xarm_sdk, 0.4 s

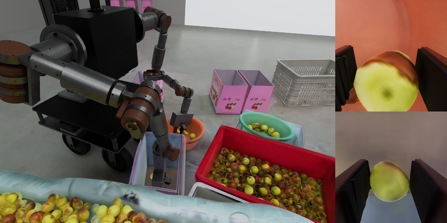R 449 -192 90, 0 1 -100, 35 -94 -1, 34. L 364 231 85, -12 -28 -95, -48 -82 31, 45. Base. Camera 742 -723 952, -35 75 -56, 90 43 0
right.set_servo_cartesian([448.9, -192.3, 89.8, -179.6, 0.1, 20.2])
right.set_gripper_position(401)
left.set_servo_cartesian([364.0, 230.6, 84.9, 162.0, -2.0, -29.8])
left.set_gripper_position(527)
base.move(0.0, 0.0, 0.0)

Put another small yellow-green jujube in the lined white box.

right.set_servo_cartesian([448.2, -191.8, 75.7, -179.6, 0.1, 20.4])
right.set_gripper_position(328)
left.set_servo_cartesian([361.4, 231.3, 70.2, 162.0, -1.9, -29.7])
left.set_gripper_position(456)
